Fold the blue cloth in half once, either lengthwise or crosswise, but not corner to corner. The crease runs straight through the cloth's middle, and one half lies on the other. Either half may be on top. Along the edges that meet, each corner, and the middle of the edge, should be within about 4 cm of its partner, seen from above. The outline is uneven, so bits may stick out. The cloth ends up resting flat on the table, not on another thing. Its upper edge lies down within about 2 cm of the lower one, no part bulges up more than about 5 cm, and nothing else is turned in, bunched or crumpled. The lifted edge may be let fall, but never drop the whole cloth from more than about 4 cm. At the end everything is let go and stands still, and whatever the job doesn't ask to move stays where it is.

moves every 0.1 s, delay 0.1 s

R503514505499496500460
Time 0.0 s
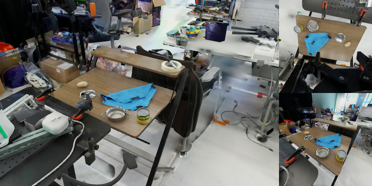C533 R427561473514597518407507537085e342490367

R506527511498492501460
R510537515497489501460
R513544518496487501466
R515546520496486501475
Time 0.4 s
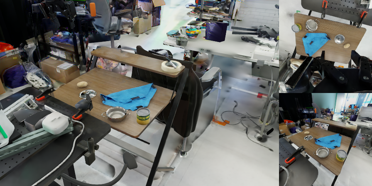C533 R427567475513598518405507532059e346488370

R516545519496486500485
R516545519496486500494
R517545519496485500500
R517543519496485500500
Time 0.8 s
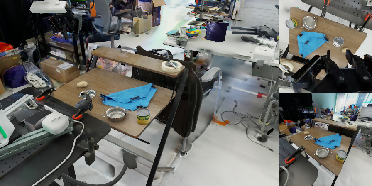C533 R430581480509598516402506519039e355482379

R517543519496485500500
R518543520496485500500
R519541521496486500500
R520542523496486500500
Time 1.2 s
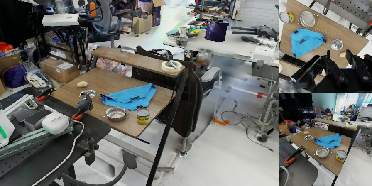C533 R432594485506599513400506506039e364479391

R520543524496486500500
R520542524496486501500
R519543525496486501500
R520544526496486502500
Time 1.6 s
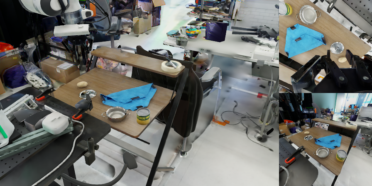C533 R436607489505599509400505492039e373478405

R520543525497486501500
R520544525497485501500
R520545525496484501500
R519544524496484501500
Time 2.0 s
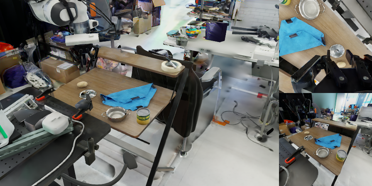C533 R439619494502600505402503478039e380481420

R518546525496485501500
R517547526497485501500
R515543524498486501500
R515544523499490501500
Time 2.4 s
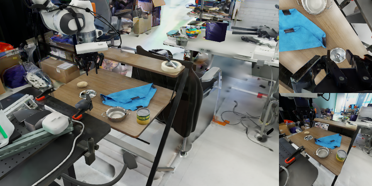C533 R442632498501600500407501464039e387486434

R516545522500495501500
R516545521
R514548520
R513549518
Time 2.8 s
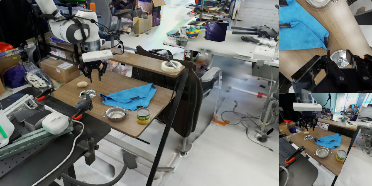C533 R444645502500600498409499459039e393494445

R512547517
R510535515
R510529514
R509524513
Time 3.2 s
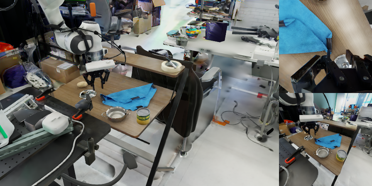C533 R446657504500600497409499459039e398502453

R508521512503499500500
R507519511503499500500
R507516510
R506514510
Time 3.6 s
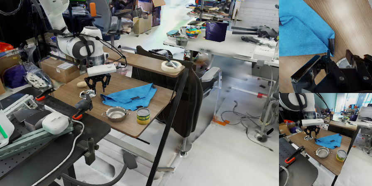C533 R446664506500600498409499459039e400507456

R506512510
R506511509
R506510509
R506509509
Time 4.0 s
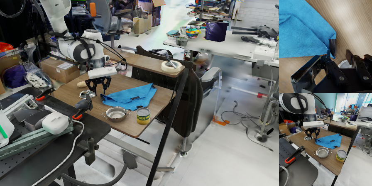C533 R447667506500600498409499459039e402510458

R506507508
R505504508
R505502508
R504501507
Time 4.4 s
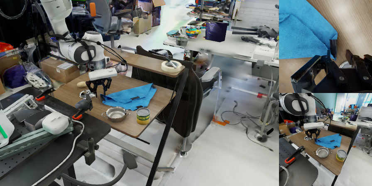C533 R447669506500600498409499459039e403511459

R504500507
R504500507
R504500506
R503501504
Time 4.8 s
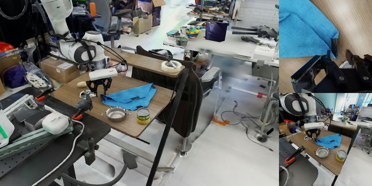C533 R448669508500600499409500458039e403512459

R502501502
hold
hold
hold
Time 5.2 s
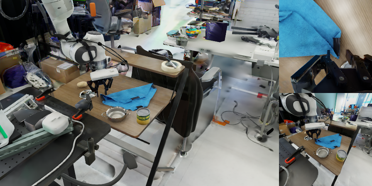C533 R448669508500600500409500458039e404512459

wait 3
R499502499
R499505498
R499505498
R498508498
R498509498
R499508498
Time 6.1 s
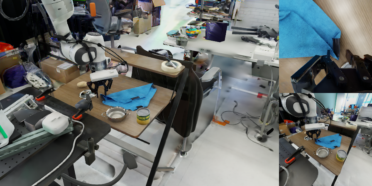C533 R448671508500600500409500458039e404513459

R499508499
R500508500
R501508500
R501509501
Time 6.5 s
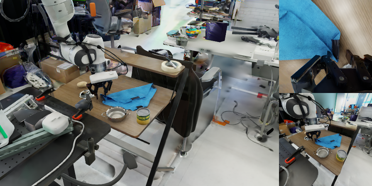C533 R447673507500600500409500458039e405514460

R501509501
R501510501
R501510500
R500512500
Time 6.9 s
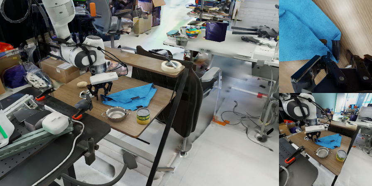C533 R448674508500600500409500458039e405516461

R500514500
R500500500
hold
hold
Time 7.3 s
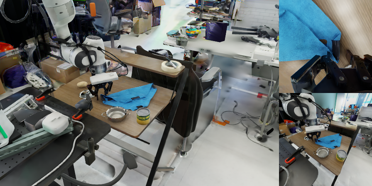C533 R448674508500600500409500458039e405516460

hold
R499500499500500500461
R499501499500500500461
R499501499500500500465
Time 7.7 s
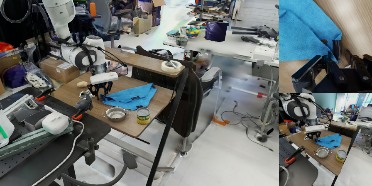C533 R448674508501600501409501458031e405516460

R497502497499500501474
R497502496499500501483
R498501497499500500492
R498500497499500500492
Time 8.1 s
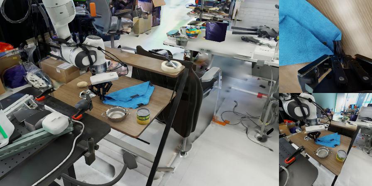C533 R448674509501600501409501458008e406516461

R498500497499500500492
R498500497
R498500497
R498500497
R498500497
R501490498499496500492
R504480499499493500492
R509460497499486500492
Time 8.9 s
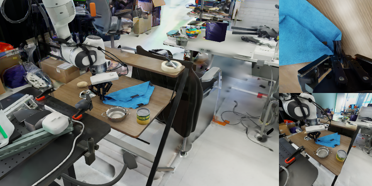C533 R448674509501600501410501457008e406515460

R513441495499481500492
R514427488499478501492
R511420481499477501492
R505420471499476501492
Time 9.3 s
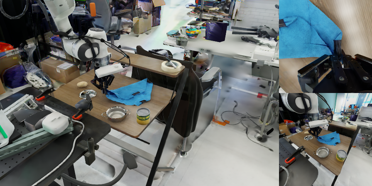C533 R453663510501600502418502442008e405509455

R500422464498476500492
R495426458498477500492
R491430454498478500492
R490448463498484500492
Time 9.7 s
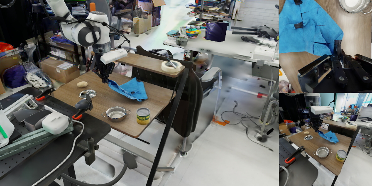C533 R456643503500600502433501425008e401496442

R490466473498490500492
R491481483498495500492
R492491489498497500492
R495494492
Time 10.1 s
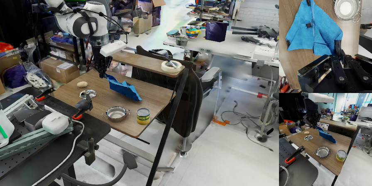C533 R455634497500600502441501419008e396489434

R497494492
R498493494
R499493495
R499495497
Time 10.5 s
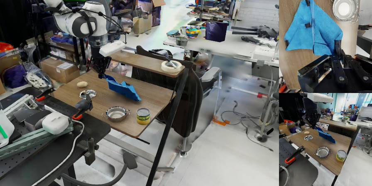C533 R454633495499600500443500418008e395489433

R499497499
hold
hold
R500502501
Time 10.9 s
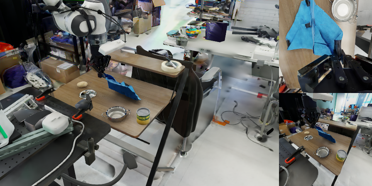C533 R454632494500600500443500418008e394488432

R501502501
R501502501
R501502501
R501502501
R501502501
R501502501
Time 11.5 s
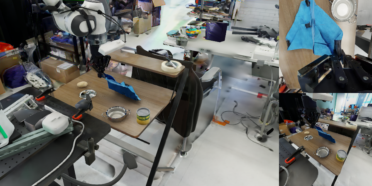C533 R454632494500600500442500418008e394488432

R501502502
R501502502
R501502502
R501501502
R501500502
R502500502
